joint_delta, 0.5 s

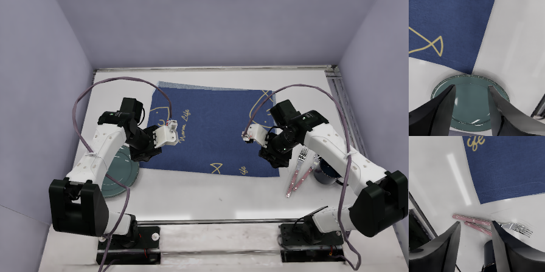R joints 25 79 65 -64 -15 -49, 222 -186 144, 7 32 -95, 96 -27 -2, 42. L joints -9 80 64 -63 18 71, 257 246 139, 11 -34 -93, -98 -17 -6, 42. Camera -157 51 974, 50 0 -87, -2 -100 -1

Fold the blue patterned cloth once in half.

R585627460543655440499 L406620466546307563499
